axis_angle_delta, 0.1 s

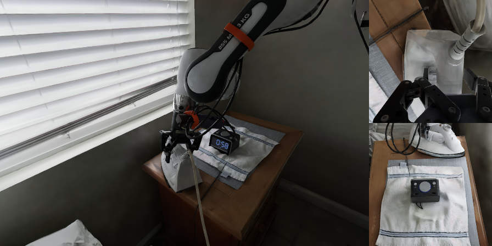R 655 225 87, 2 31 -95, 45 85 29, 64. Camera 313 563 479, 59 -66 -47, -76 -65 -5

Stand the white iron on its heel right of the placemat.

position: 0.8 -1.2 1.1; rotation: -1.00 0.08 -0.03 13.5; gripper: 6.4
